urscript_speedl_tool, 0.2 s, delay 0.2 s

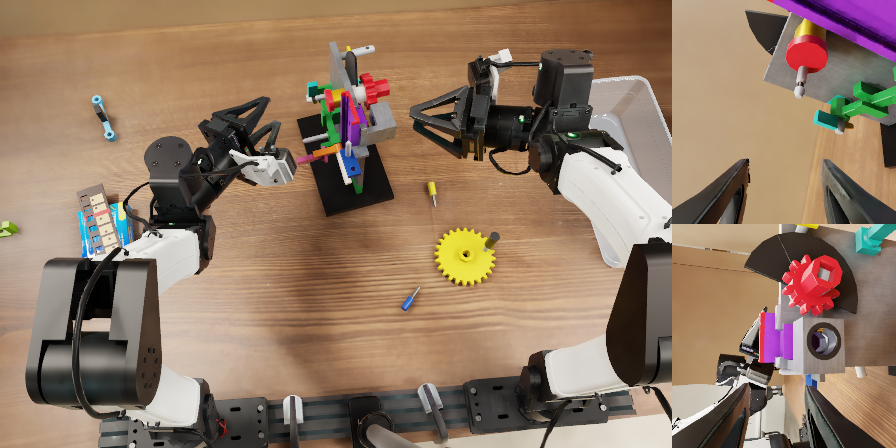R 113 655 417, -95 20 24, 22 97 6, 35. L -105 692 447, 58 9 81, 25 93 -28, 44. Camera 891, -1 93 37, 100 1 0

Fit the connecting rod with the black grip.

speedl(in_tool([-0.065, -0.016, -0.053, -0.24, 0.26, -0.56]), a=5) # right
rq_move(152) # right
speedl(in_tool([-0.115, -0.025, -0.018, 0.17, -0.40, -0.50]), a=5) # left
rq_move(134) # left
